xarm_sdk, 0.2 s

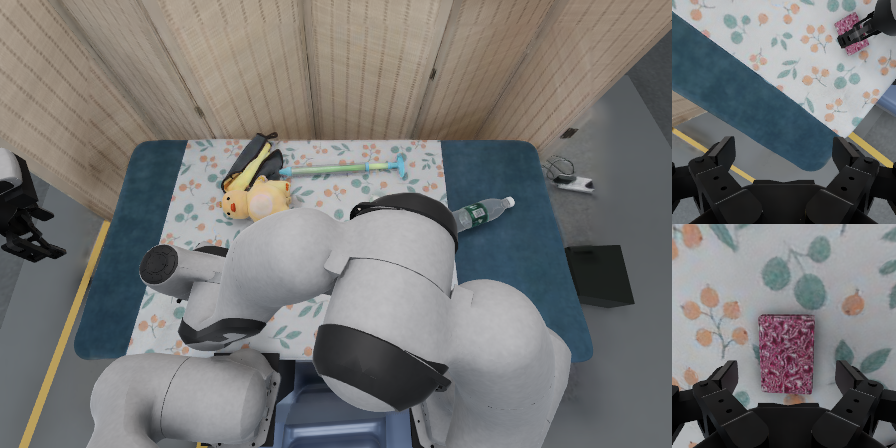R 212 342 46, 4 8 -100, -44 -89 -9, 85. L 268 563 326, 0 0 -100, -83 -56 0, 85. Camera 64 8 873, 39 1 -92, 1 -100 -1
right.set_servo_cartesian([211.8, 342.2, 46.2, -174.9, 0.0, -26.3])
right.set_gripper_position(850)
left.set_servo_cartesian([268.0, 563.2, 326.4, -179.9, 0.2, -55.7])
left.set_gripper_position(849)

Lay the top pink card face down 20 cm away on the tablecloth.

right.set_servo_cartesian([214.2, 342.2, 46.1, -175.1, 0.2, -26.3])
left.set_servo_cartesian([267.9, 563.0, 326.7, -180.0, 0.3, -55.6])
